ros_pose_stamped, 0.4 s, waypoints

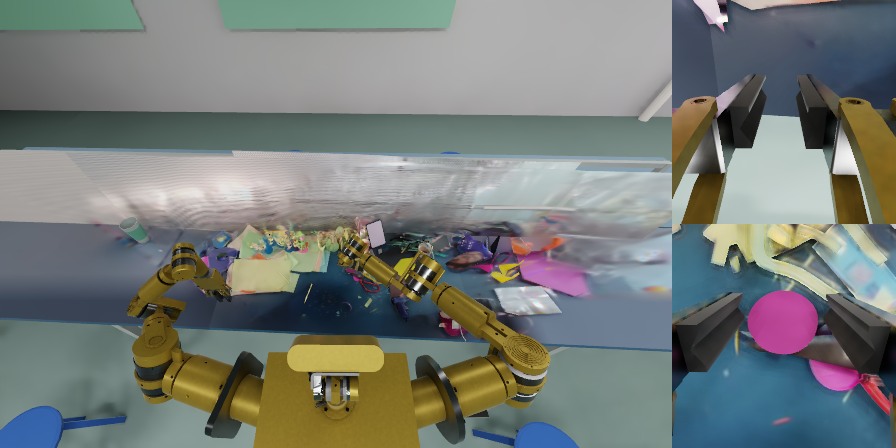R 578 -63 18, 43 -11 -90, -32 -95 -4, 60. L 352 489 140, 2 -1 -100, 2 -100 1, 24. Camera -126 -10 1211, 64 2 -77, 1 -100 -2
right_pose: {position: {x: 0.5775, y: -0.0634, z: 0.0175}, orientation: {x: 0.961, y: -0.160, z: 0.225, w: 0.018}}
right_gripper: {position: 0.0605}
left_pose: {position: {x: 0.3522, y: 0.4893, z: 0.1402}, orientation: {x: 1.000, y: 0.012, z: 0.009, w: 0.005}}
left_gripper: {position: 0.0238}

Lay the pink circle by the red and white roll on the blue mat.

right_pose: {position: {x: 0.5774, y: -0.0632, z: 0.0179}, orientation: {x: 0.963, y: -0.158, z: 0.219, w: 0.019}}
right_gripper: {position: 0.0500}
left_pose: {position: {x: 0.3524, y: 0.4892, z: 0.1400}, orientation: {x: 1.000, y: 0.011, z: 0.010, w: 0.004}}
left_gripper: {position: 0.0239}
